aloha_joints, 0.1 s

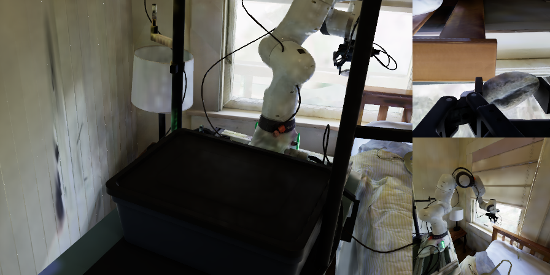R joints -45 22 36 -124 -17 156 -13, 619 -87 169, 26 6 -96, -25 97 -1, 58. Camera -1400 -434 859, 79 40 -46, 46 -89 3
[-0.794, 0.389, 0.620, -2.164, -0.294, 2.731, -0.232, 0.66]

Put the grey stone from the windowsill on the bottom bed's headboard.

[-0.824, 0.443, 0.606, -2.069, -0.283, 2.650, -0.305, 0.21]
